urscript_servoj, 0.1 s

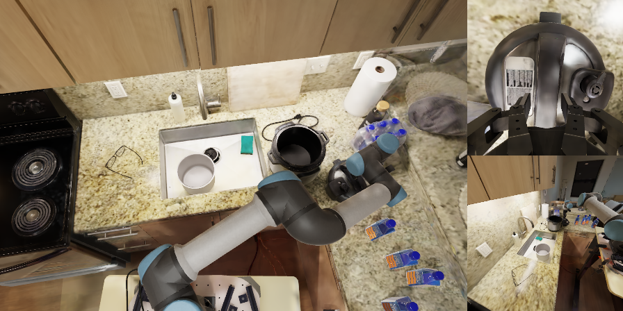R joints -240 -11 33 -112 -90 93, 563 -694 273, 0 -1 -100, -47 88 0, 40. Camera 39 -131 1501, 45 0 -89, -1 -100 0
servoj([-4.1810, -0.1931, 0.5687, -1.9490, -1.5734, 1.6147])
rq_move(136)

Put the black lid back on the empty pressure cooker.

servoj([-4.1811, -0.1859, 0.5718, -1.9579, -1.5707, 1.6146])
